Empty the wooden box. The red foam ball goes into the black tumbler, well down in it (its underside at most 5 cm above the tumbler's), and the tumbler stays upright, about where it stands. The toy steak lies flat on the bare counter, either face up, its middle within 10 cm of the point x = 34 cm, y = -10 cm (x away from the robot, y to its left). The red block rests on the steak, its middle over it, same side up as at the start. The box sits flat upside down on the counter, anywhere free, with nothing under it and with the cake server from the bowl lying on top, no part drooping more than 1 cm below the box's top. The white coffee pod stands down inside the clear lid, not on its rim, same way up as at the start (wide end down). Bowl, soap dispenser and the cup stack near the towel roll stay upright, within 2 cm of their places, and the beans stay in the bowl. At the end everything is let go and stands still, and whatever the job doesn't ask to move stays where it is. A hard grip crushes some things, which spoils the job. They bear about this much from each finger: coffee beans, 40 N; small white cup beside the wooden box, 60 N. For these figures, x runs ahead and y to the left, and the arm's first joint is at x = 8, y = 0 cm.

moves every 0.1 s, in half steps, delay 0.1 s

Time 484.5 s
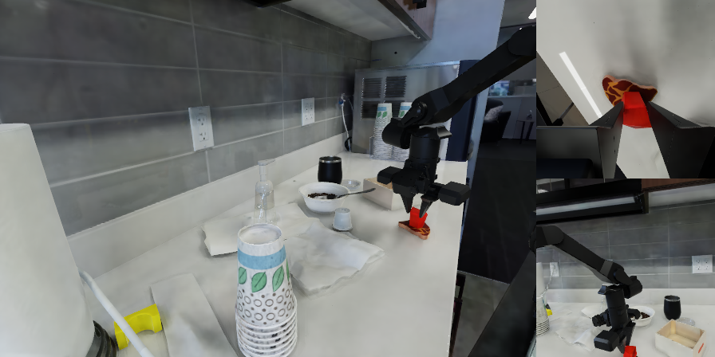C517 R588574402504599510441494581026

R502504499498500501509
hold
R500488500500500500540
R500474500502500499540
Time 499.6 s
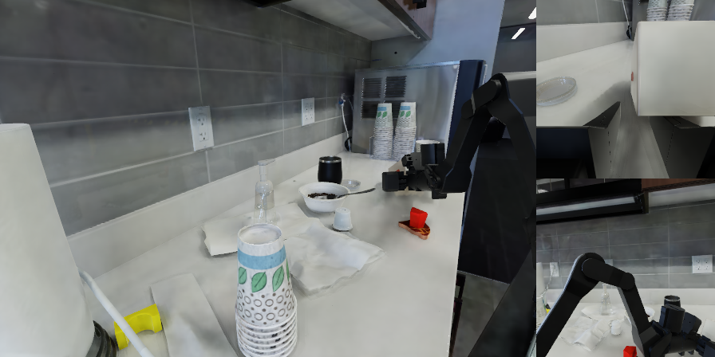C517 R610576468499528596600500501030

R500506487491500500500
R501506488491500500500
R501510484488502499500
R501514479484500499500
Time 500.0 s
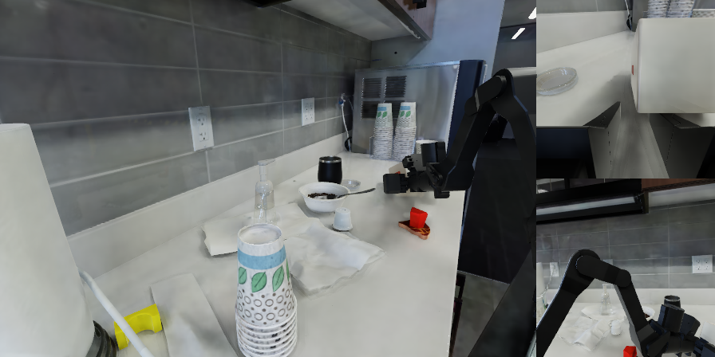C517 R609578465499534594600500501030

R501516479485500501500
R503514483487500500500
R501514484487500500500
R500512487485500501500
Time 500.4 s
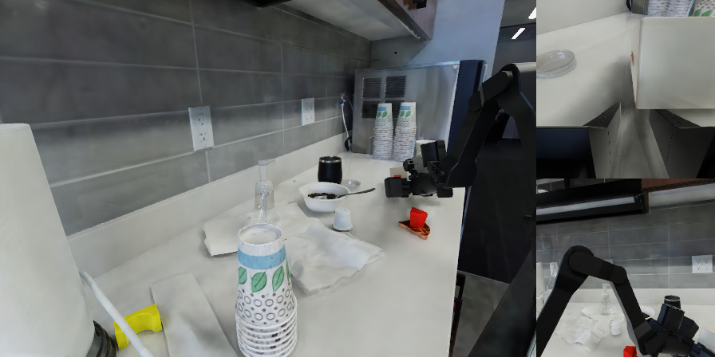C517 R610582460500546589600500501030

R500512487487500500500
R500504482493500499500
R501498475
R502498471
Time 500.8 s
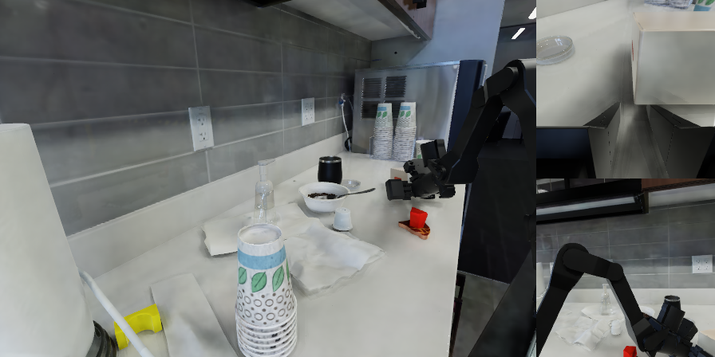C517 R609584456499553585600500501030

R502496477
R500486482496500500500
R500476487489502501500
R501468488485502501500
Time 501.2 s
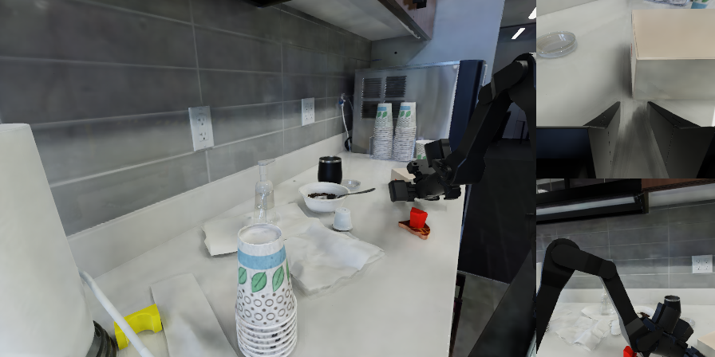C517 R610583451500555583600500501030

R500472491487500500500
R502472495488500499500
R503468496487500500500
R503466496485500501500
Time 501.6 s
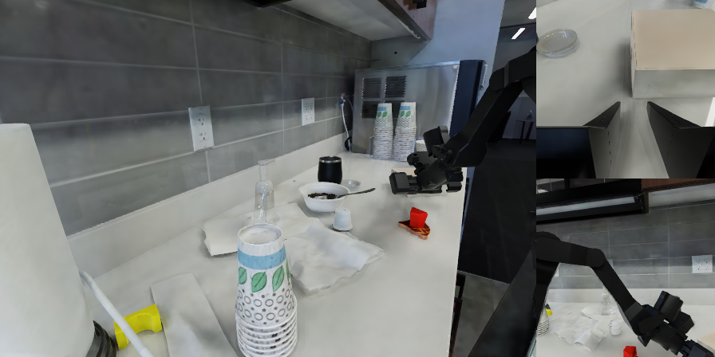C517 R610579449499563578600500500030

R499472498487500500500
R501474497488500499500
R501472497488500499500
R502480499493500499500
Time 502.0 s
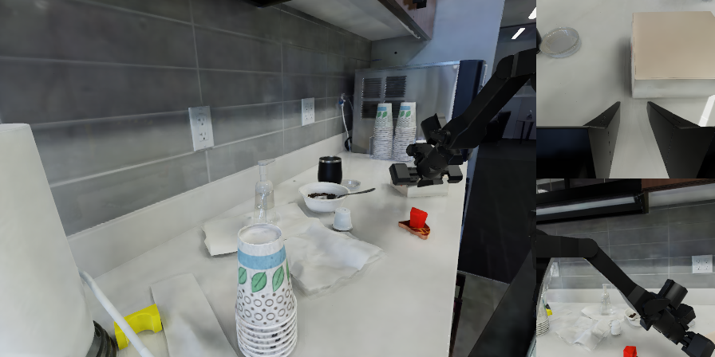C517 R609574448499571570600500501030

R501488502
R503496501
R502494504
R501494502
R501494502
hold
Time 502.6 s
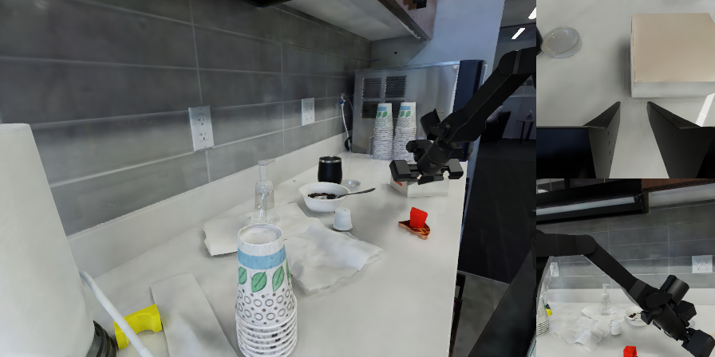C517 R610572448499573568600500501030

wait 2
R496500502
R484500503496494497500
R466500503489486496500
R450498502486478493500
R438498500483472492500
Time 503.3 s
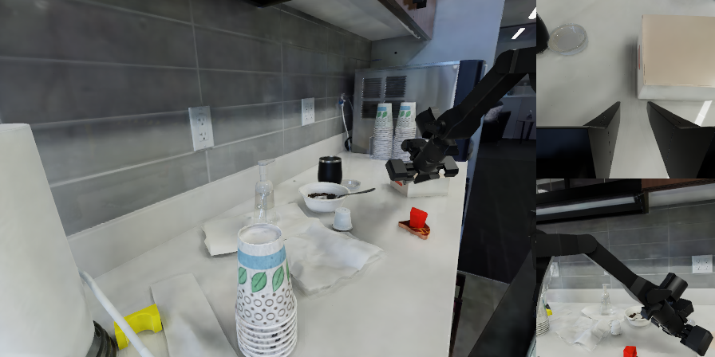C517 R606571448497576565600498507030

R425496496478466491500
R415494489475462490500
R411490480476460487500
R409490470474458488500
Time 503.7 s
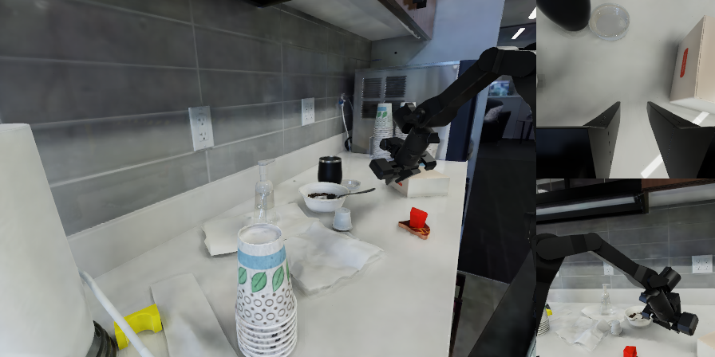C517 R591570447488585551595494531030

R410484463474456488500
R411482458475454490500
R420480452477456489500
R427478448478458491500
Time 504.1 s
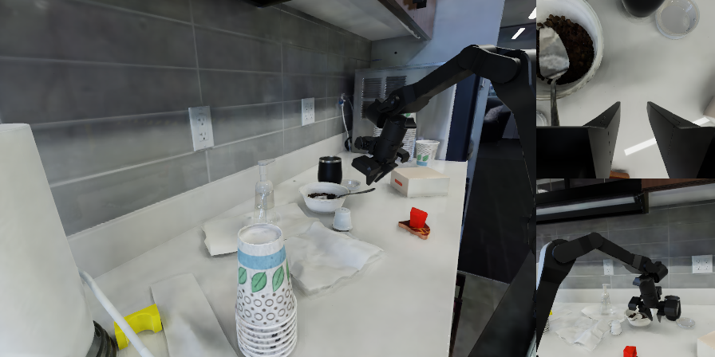C517 R573566440483593531580495559030

R437478450480462490500
R447478454483468492500
R458482458486474493500
R471486467488480494500
